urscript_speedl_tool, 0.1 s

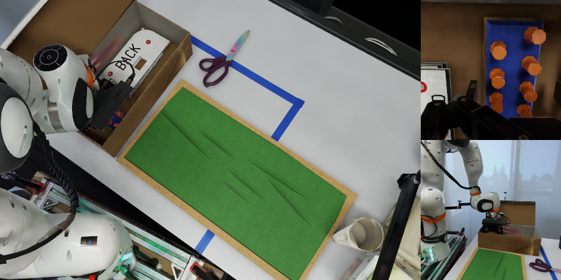R -359 1018 375, 0 100 0, -55 0 -83, 89. Camera 1051, -5 96 28, 100 5 0

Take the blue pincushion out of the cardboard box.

speedl(in_tool([0.005, 0.003, 0.018, 0.00, 0.00, 0.00]), a=5)
rq_move(0)
